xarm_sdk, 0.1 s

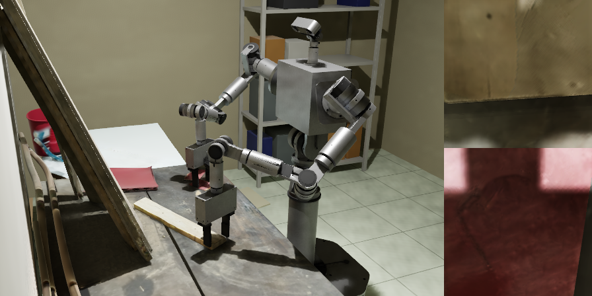R 387 -67 24, -2 0 -100, 85 52 -2, 72. L 485 391 31, 0 -1 -100, -90 -44 0, 72. Camera 934 1677 834, -32 -88 -34, -94 34 0
right.set_servo_cartesian([386.7, -66.6, 23.9, -179.1, -0.4, 121.3])
right.set_gripper_position(849)
left.set_servo_cartesian([485.0, 390.6, 30.9, 179.9, -0.3, -63.6])
left.set_gripper_position(850)

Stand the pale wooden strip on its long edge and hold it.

right.set_servo_cartesian([386.7, -65.9, 23.0, -179.1, -0.3, 121.1])
right.set_gripper_position(840)
left.set_servo_cartesian([485.1, 389.3, 28.1, 179.8, -0.2, -63.7])
